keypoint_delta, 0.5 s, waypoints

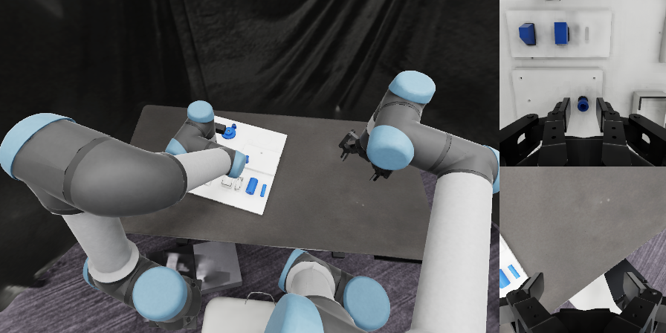R 319 657 404, -1 100 -2, 72 -1 -69, 85. L -129 912 571, 0 100 0, 95 0 -30, 30. Camera 963, 2 85 52, 100 -3 0

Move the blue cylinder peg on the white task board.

R500500500 L500453499505500503497500505
